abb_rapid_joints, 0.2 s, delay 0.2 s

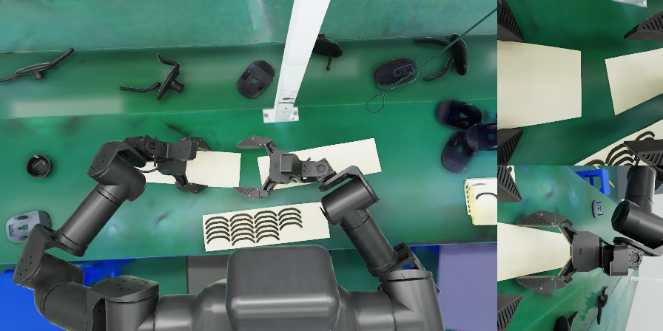R joints 6 -22 22 -125 0 28 58, 326 74 95, 10 92 -37, 99 -11 0, 108. L joints -16 56 -34 -113 2 24 -69, 340 144 -1, -6 -57 -82, -99 12 -1, 102. Camera 158 34 1113, 17 -1 -99, -4 -100 0
T_ROB_R: MoveAbsJ [6.4,-21.7,22.0,-125.0,0.4,28.2,58.5], vmax, fine, tool0;
T_ROB_R: g_MoveTo 107.8;
T_ROB_L: MoveAbsJ [-15.7,55.8,-33.9,-112.7,2.2,23.8,-68.7], vmax, fine, tool0;
T_ROB_L: g_MoveTo 102.2;

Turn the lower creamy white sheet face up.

T_ROB_L: MoveAbsJ [-13.7,57.2,-30.2,-113.1,7.8,21.5,-69.0], vmax, fine, tool0;
T_ROB_L: g_MoveTo 100.3;
